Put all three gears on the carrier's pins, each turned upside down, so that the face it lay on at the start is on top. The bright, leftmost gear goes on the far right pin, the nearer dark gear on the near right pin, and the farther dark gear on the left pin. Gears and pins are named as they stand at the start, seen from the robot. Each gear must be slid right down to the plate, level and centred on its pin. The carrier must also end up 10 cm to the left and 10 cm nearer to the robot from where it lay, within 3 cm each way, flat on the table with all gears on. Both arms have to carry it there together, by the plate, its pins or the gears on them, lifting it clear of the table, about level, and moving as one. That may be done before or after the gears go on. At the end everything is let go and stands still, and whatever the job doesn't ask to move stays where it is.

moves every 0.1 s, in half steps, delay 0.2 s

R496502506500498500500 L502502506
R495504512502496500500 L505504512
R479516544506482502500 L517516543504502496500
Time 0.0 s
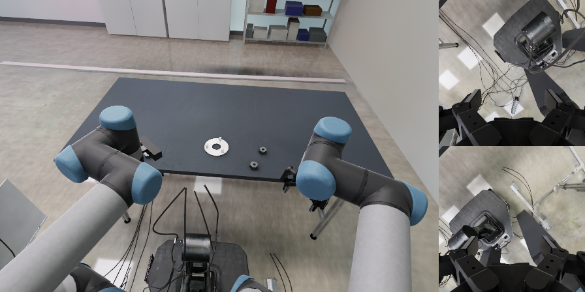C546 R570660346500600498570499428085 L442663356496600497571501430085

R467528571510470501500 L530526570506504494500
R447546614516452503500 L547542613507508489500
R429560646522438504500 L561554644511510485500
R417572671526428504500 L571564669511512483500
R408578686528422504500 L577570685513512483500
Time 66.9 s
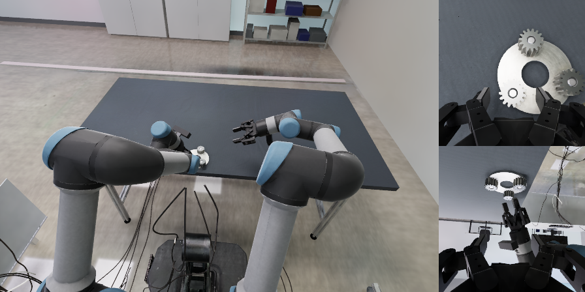C546 R526686449410544507496507400061 L465723453525590536582500443062

L441380414
L454406429
L466432448
L479456468
L488474481
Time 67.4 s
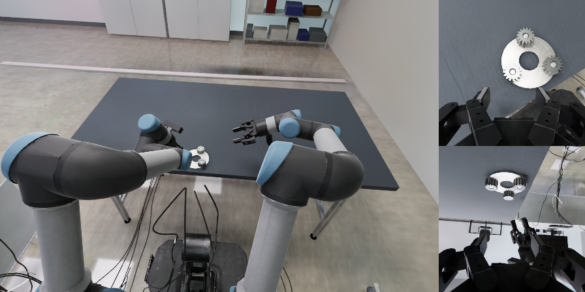C546 R526686449410544507496507400061 L458707442525590536582500443062

L495484490
L498488494
L500490496
L500492498
L500492498
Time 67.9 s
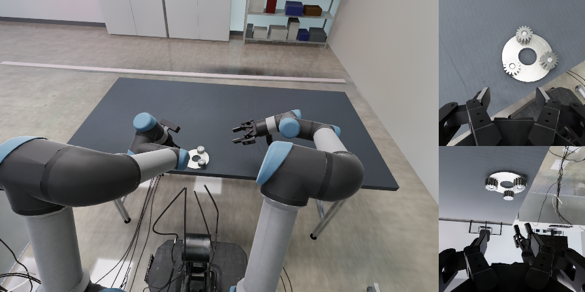C546 R526686449410544507496507400061 L456705440525590536582500443062

L500494498
hold
hold
hold
hold
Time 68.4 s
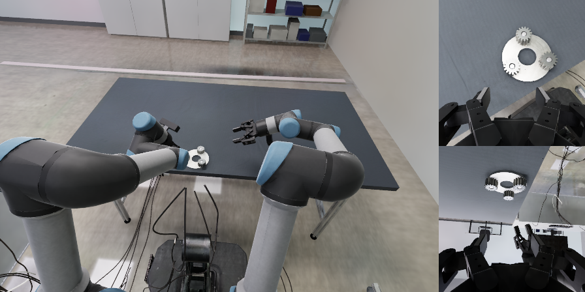C546 R526686449410544507496507400061 L456704440525590536582500443062

hold
hold
hold
hold
hold
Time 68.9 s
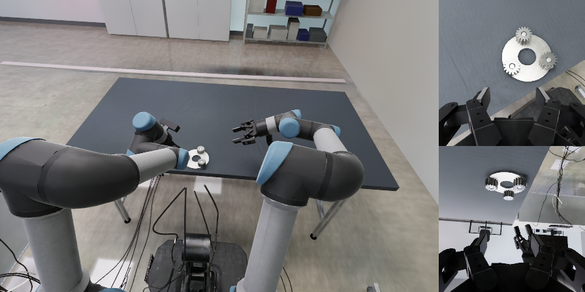C546 R526686449410544507496507400061 L456704440525590536582500443062

hold
hold
hold
hold
hold
